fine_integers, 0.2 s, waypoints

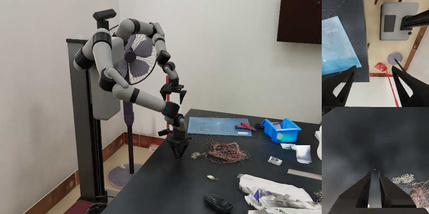R 462 -250 19, -1 0 -100, 38 93 -1, 19. L 300 172 123, -2 -1 -100, -100 2 2, 89. Camera 898 -1726 815, -31 89 -34, 94 33 0
46208,-25005,1940,-6005,-30721,99,1891,29952,17168,12259,21836,-22315,-152,8889

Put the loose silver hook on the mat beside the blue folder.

46297,-25044,1455,-6215,-30736,119,1964,29952,17168,12259,21836,-22315,-152,8879
